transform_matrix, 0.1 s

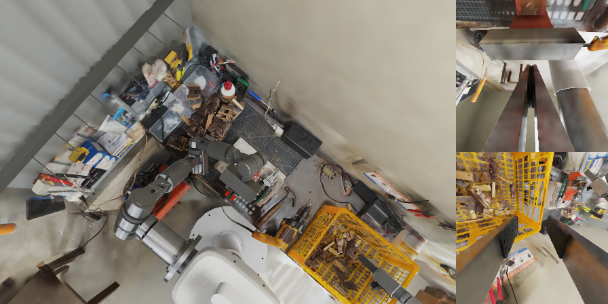R 374 -360 341, 17 62 -77, -6 78 62, 40. L 244 189 190, -55 1 -83, -1 -100 0, 0. Camera 235 189 1533, 12 10 -99, 62 -78 0
right matrix: -0.984 -0.059 0.170 0.374 0.060 0.785 0.617 -0.360 -0.170 0.617 -0.768 0.341; gripper: 0.040
left matrix: 0.832 -0.011 -0.555 0.244 -0.008 -1.000 0.008 0.189 -0.555 -0.003 -0.832 0.190; gripper: 0.000

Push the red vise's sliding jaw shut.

right matrix: -0.984 -0.055 0.171 0.375 0.063 0.787 0.614 -0.361 -0.168 0.614 -0.771 0.339
left matrix: 0.833 -0.010 -0.553 0.245 -0.011 -1.000 0.000 0.190 -0.553 0.006 -0.833 0.185
